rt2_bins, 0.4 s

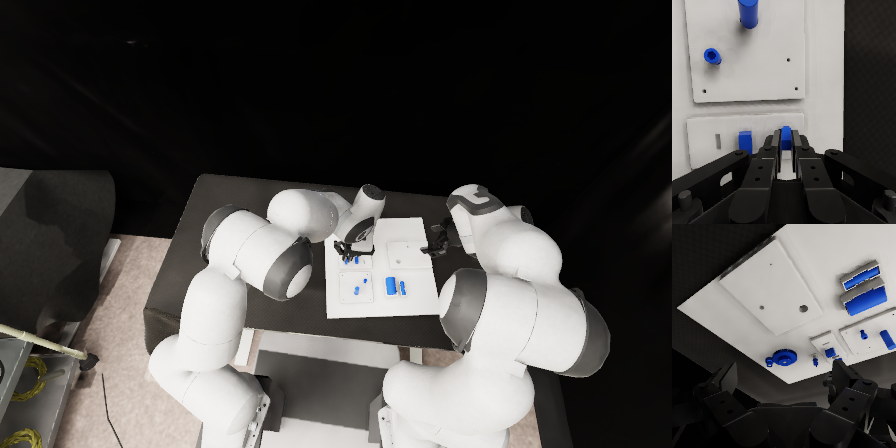R 498 -283 178, 24 52 -82, -91 42 1, 85. L 470 -29 52, -16 17 -97, -11 98 19, 9. Camera -81 -23 1156, 53 4 -85, 10 -100 2

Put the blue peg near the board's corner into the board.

0 128 128 128 128 128 128 0 129 127 126 128 128 128 255
